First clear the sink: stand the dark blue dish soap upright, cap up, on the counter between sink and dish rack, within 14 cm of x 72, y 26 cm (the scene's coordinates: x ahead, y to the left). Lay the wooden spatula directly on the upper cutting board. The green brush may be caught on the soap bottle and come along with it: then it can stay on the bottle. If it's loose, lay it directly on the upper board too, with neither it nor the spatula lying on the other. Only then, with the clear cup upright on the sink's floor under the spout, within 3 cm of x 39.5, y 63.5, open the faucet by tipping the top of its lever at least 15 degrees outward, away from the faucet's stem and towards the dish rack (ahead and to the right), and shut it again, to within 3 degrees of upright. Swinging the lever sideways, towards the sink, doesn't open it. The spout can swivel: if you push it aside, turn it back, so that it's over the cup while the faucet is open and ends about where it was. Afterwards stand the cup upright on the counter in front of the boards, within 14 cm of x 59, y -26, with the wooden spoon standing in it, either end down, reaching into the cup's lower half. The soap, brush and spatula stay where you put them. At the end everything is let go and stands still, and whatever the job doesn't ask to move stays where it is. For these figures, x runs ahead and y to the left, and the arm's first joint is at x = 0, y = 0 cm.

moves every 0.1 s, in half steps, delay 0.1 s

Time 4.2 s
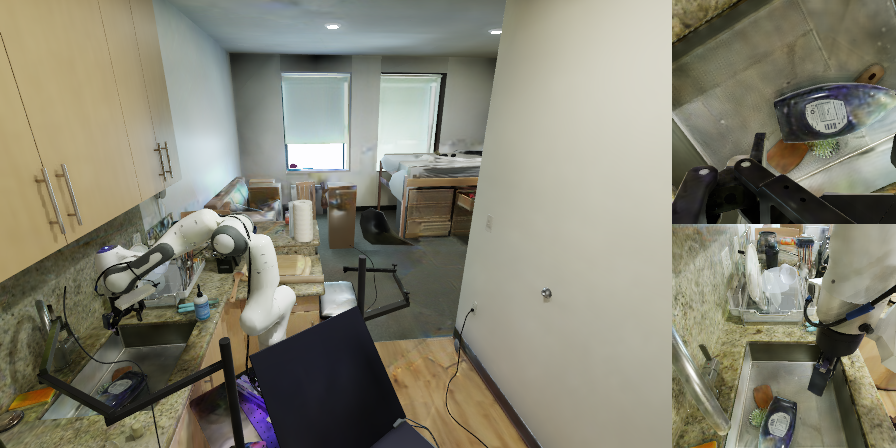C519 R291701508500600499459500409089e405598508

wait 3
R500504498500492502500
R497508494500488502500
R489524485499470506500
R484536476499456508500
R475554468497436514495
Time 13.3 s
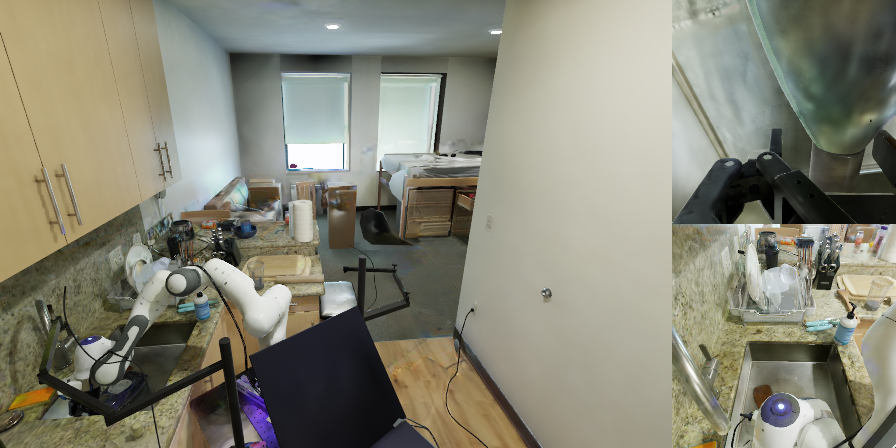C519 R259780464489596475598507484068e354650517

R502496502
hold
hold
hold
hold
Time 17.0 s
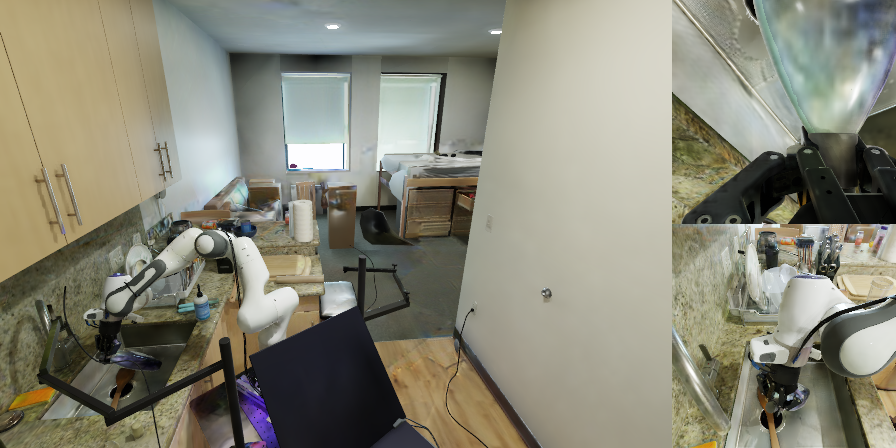C519 R263731501483593467588499453025e380619535

R508402541497572512490
R508410543499574512490
R510416547499574514490
R509418551501576514490
R509418555501576514490
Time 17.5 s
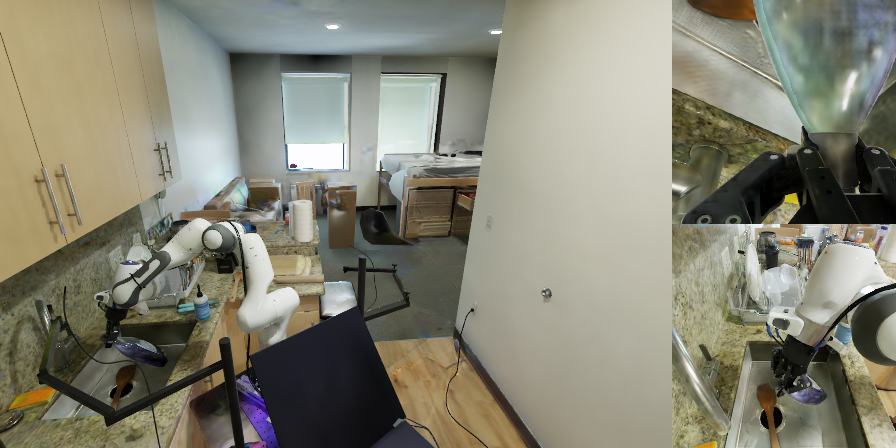C519 R265718508468591475560499420025e391608527

R509418555501576514490
R505418551501574514490
R504416545501574516490
R502416544502574516490
R502416544502572516490
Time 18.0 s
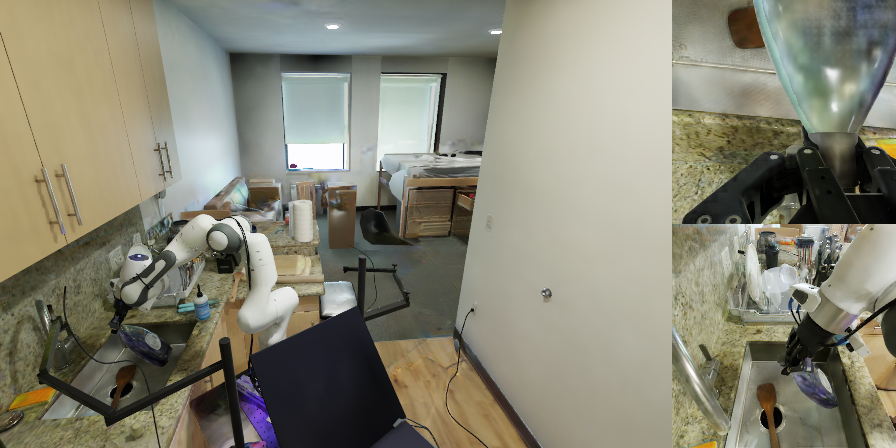C519 R268707520457590495512501401025e401601516

R502418544503572514490
R502418544501570516490
R500426538501562514490
R503432534501556512490
R502446524501540508490
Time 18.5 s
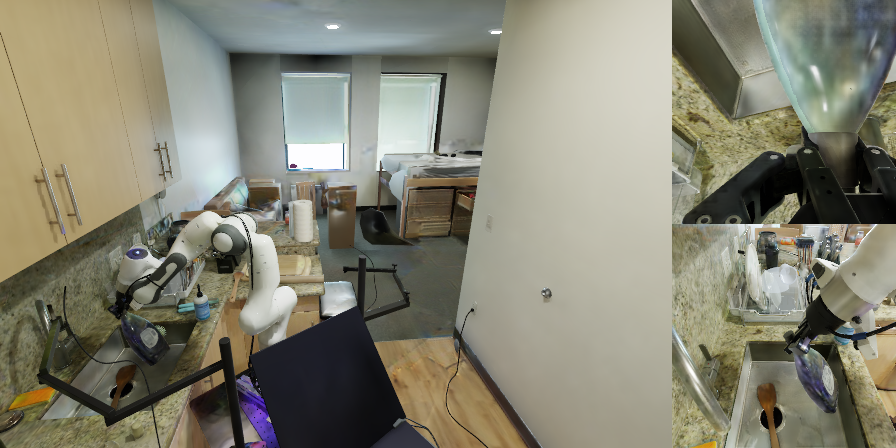C519 R270697529454587516468500405025e407598510

R497454514501528506490
R491464505502516504490
R488472499502508504490
R484476495
R482478494
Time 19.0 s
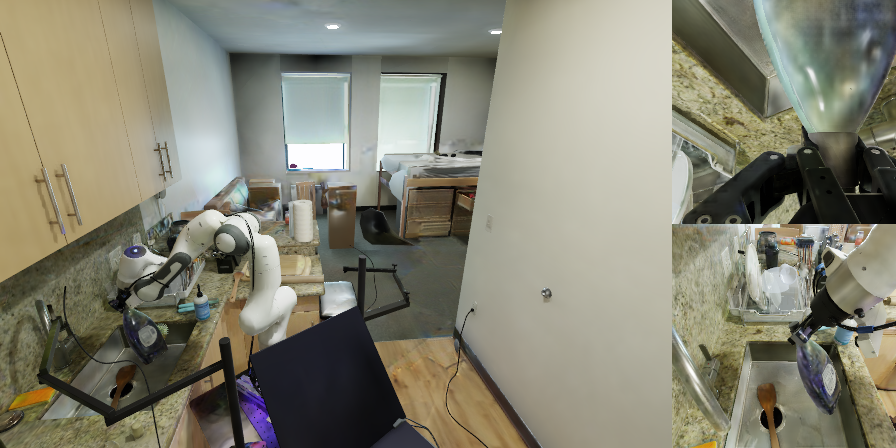C519 R272694532455587521456499410025e409597509

R482478494
R483478492
R482480494
R486484497
R490490499
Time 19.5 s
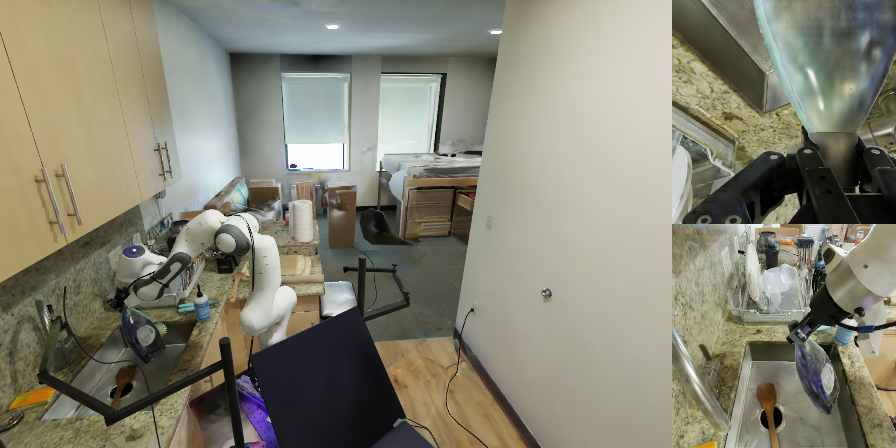C519 R271692531454586522456500410025e410597508

R494496501
hold
R498504500
R500506500
R498506500
R498506498
R495502506502504500490
R493498513504510502490
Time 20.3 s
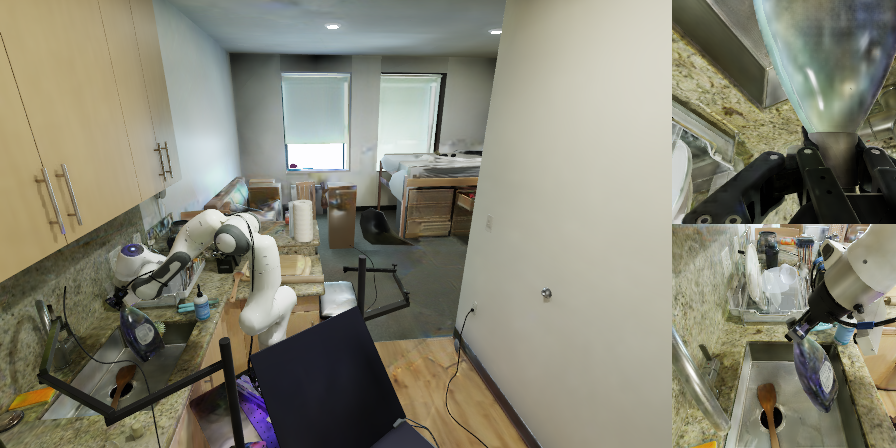C519 R270691531454586523456500410025e409597509

R483488535509524507490
R475478554513536511490
R465470571519548514490
R458466580520556518490
R454464584522560518490
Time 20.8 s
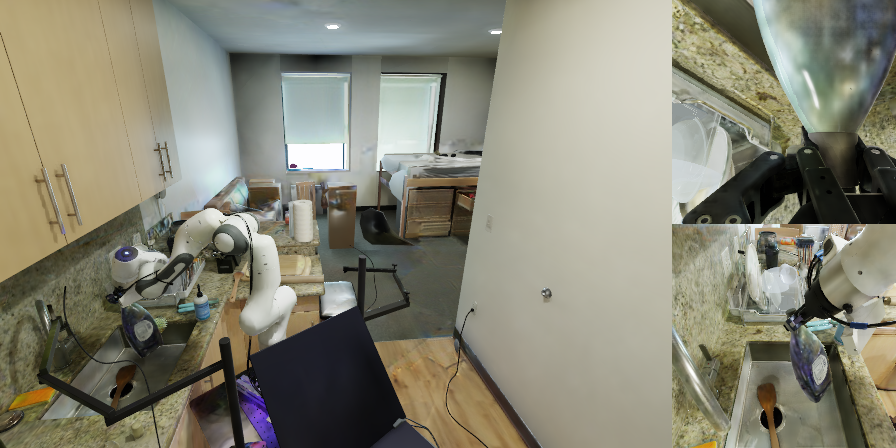C519 R269687540456580540439506421025e407598510

R450464584522562520490
R448466588522562520490
R445470593522562520490
R446478609522560520490
R447484622522558518490
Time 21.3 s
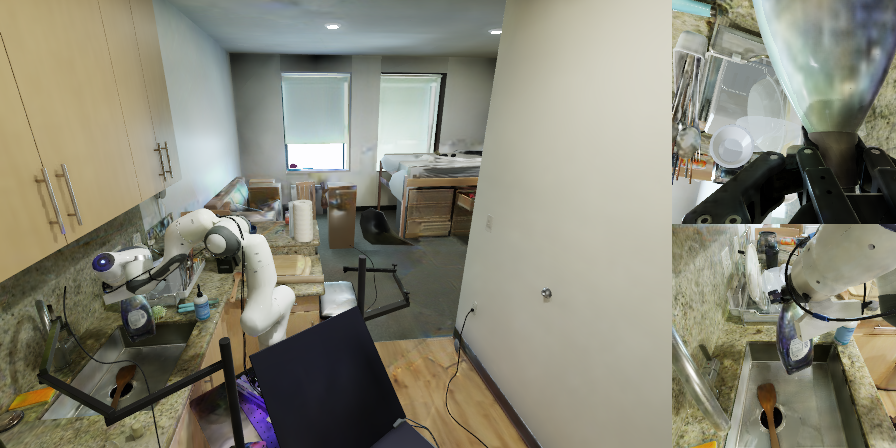C519 R263679558469566569412507453025e397602514

R450496628519548516490
R454504630515540511490
R460510627511534509490
R464512625509530507490
R469528600508524505490
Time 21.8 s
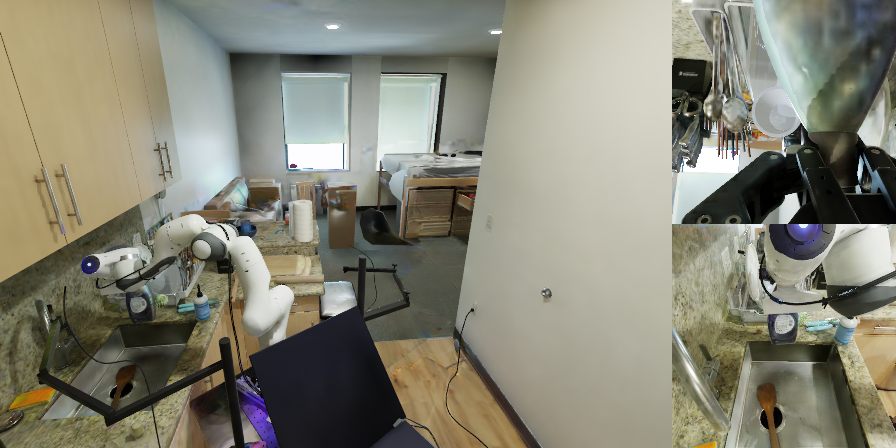C519 R259676583487554583401502483025e383611520

R471544576506518503490
R474556540504510500490
R479560514
R484550499
R489538493
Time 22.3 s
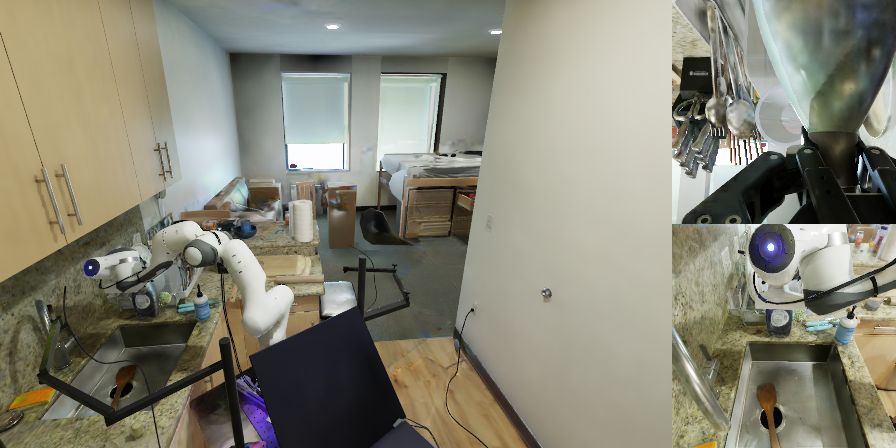C519 R256683596494551586400499494025e375619524

R492522495
R494512497
R496508498
R496508498
R496508498
R496508498
R496506498
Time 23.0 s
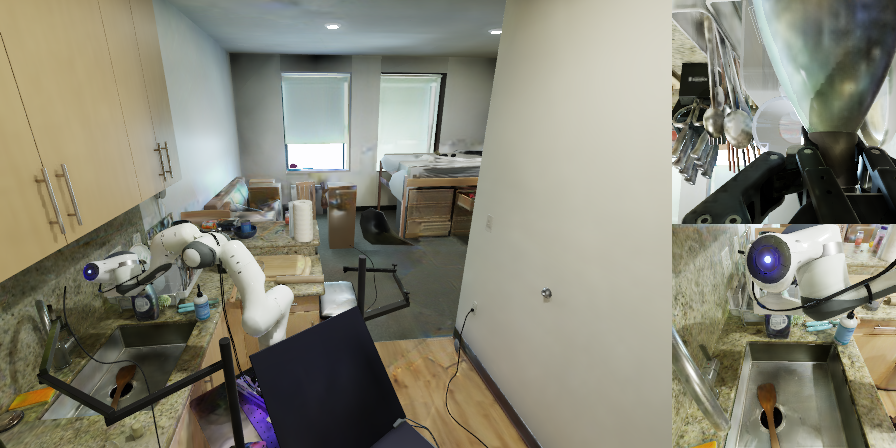C519 R255686595494551586400499494025e373621524

R498504500
R498504500
R500504500
R500504500
R500504500
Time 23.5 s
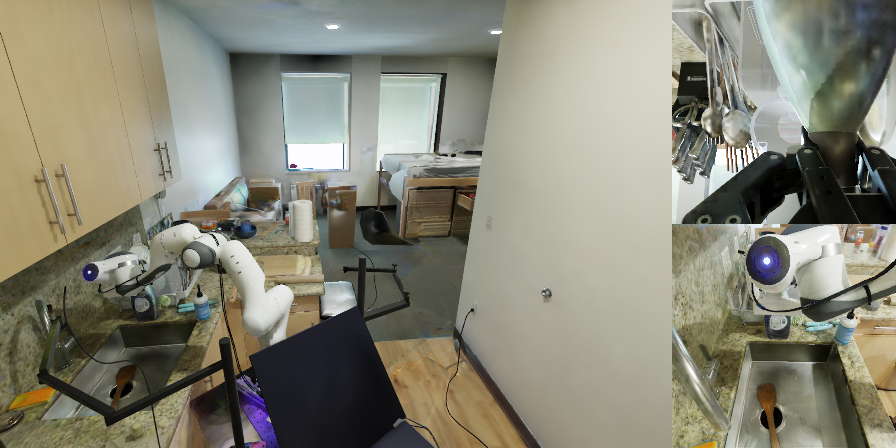C519 R255686595494550586400500494025e373621524

R500504500
R502504500498500500540
R502504500498500500540
R502504498498500500540
R502506498498500500536
